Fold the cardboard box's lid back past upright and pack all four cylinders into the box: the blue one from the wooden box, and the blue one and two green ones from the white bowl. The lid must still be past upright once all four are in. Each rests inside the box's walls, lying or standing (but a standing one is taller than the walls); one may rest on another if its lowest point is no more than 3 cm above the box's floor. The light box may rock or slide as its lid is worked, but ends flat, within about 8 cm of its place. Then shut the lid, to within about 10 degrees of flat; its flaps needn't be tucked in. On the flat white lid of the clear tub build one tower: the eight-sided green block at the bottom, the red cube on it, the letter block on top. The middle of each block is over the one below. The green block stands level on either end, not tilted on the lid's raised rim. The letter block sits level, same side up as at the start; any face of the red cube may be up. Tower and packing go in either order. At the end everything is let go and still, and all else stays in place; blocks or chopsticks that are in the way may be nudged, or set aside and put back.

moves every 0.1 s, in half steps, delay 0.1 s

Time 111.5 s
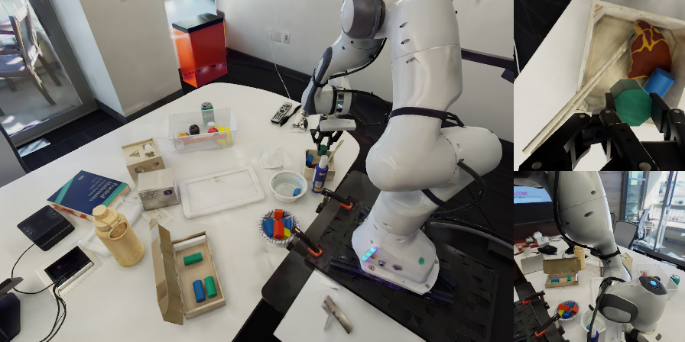C546 R575700477501600491400500493039e574544411

R500502502
R500502502
R500502502
R475486491
R451472480
R405458456502492502490
R368446436502484502490
R341448421504470503490
R328454412504458503490
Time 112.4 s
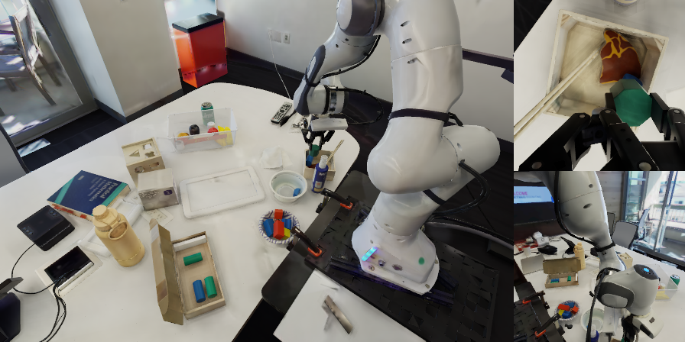C546 R565697474501600491400500490039e571541408

R327470410506446501490
R330484412508440502490
R333500417508438502490
R334510421507436504490
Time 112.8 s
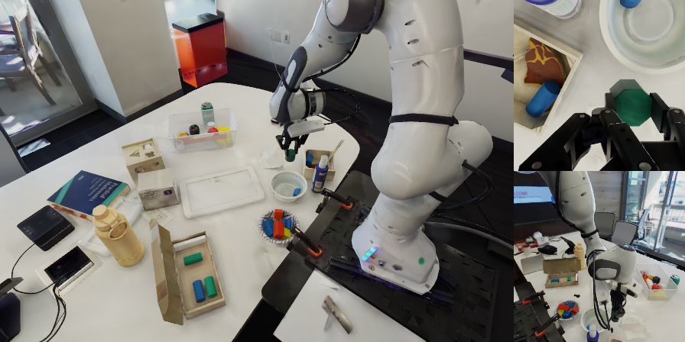C546 R534692458503600492408500462039e560536399

R333522427505440503490
R332534433505444503490
R333552439505458503490
R331566447504472503490
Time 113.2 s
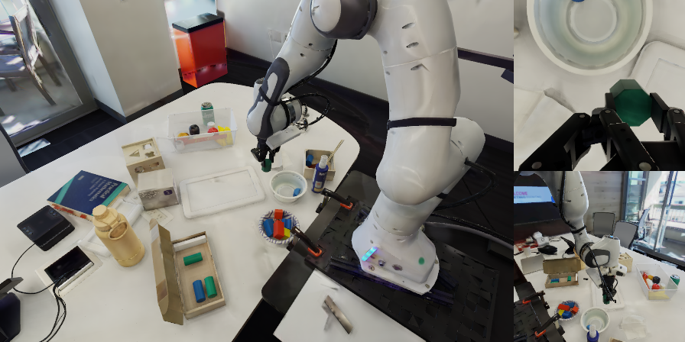C546 R512693446504600494421500438039e551536394

R355578462504486503490
R377586475504494503490
R421592496
R453594511
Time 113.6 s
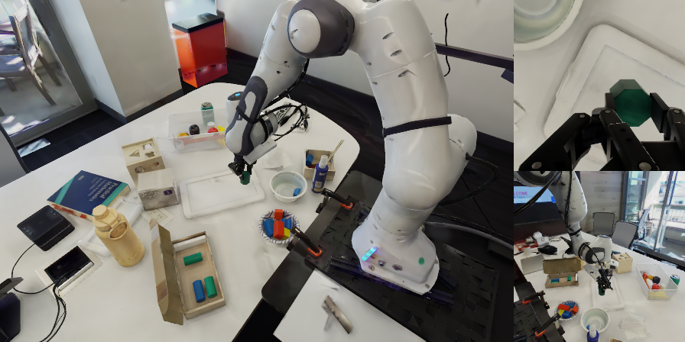C546 R489701435505600495429500429039e539544392

R475584521
R485570523
R488556520
R489548516
